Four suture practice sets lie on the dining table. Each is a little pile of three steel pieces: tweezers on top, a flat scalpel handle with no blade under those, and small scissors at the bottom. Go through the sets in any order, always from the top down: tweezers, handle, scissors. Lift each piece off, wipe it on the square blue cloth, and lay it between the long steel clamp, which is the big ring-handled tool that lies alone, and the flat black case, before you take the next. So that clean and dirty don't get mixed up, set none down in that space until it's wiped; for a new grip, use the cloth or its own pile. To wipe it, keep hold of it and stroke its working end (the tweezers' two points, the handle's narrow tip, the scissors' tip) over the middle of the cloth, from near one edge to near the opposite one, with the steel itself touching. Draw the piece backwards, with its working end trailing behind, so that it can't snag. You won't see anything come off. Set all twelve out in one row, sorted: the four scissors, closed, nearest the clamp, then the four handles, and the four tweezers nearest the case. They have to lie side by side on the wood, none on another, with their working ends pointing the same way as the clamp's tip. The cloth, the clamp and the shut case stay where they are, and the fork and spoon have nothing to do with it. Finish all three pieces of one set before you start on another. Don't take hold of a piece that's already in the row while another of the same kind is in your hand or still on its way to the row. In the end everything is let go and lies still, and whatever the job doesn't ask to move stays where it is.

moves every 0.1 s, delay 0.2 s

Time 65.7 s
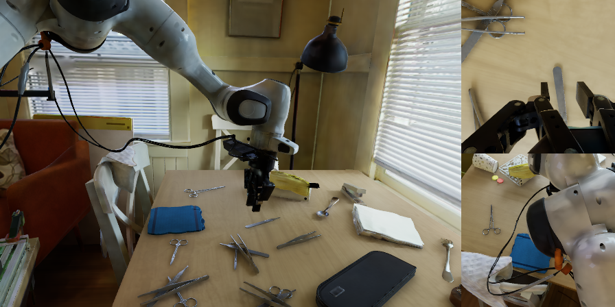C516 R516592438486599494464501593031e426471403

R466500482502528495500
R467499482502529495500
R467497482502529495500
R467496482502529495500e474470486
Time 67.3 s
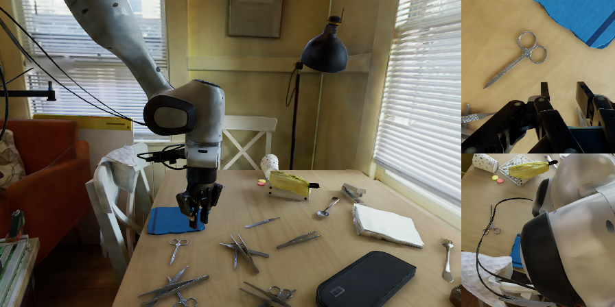C516 R480594415495600499567504574031e402447393

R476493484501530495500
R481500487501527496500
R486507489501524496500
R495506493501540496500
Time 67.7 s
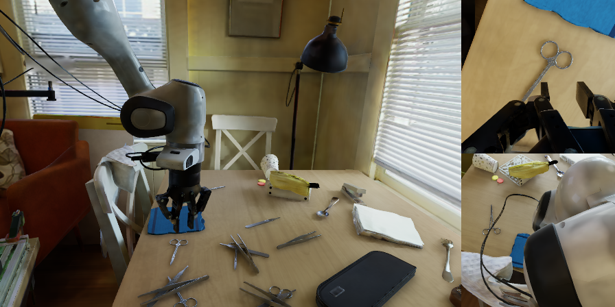C516 R472594409497600498585504552031e397444389

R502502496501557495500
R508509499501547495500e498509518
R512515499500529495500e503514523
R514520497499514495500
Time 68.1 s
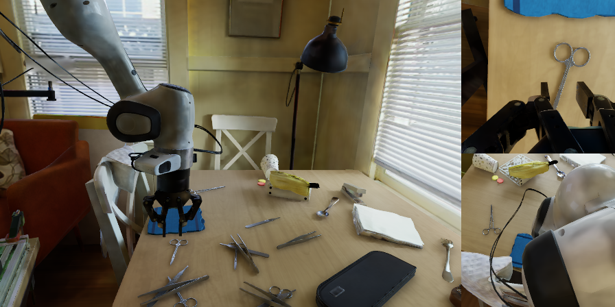C516 R466596407496600500599504516031e396443389

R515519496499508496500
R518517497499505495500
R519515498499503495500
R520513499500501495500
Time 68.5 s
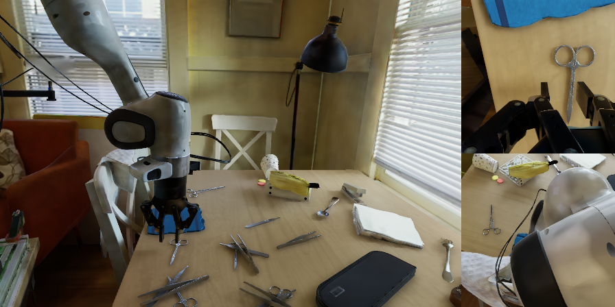C516 R464601407496600500600504498031e396445393

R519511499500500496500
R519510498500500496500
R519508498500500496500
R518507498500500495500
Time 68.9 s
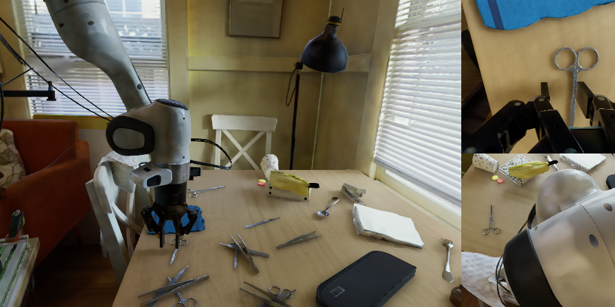C516 R465604407496600499600504497031e398448396

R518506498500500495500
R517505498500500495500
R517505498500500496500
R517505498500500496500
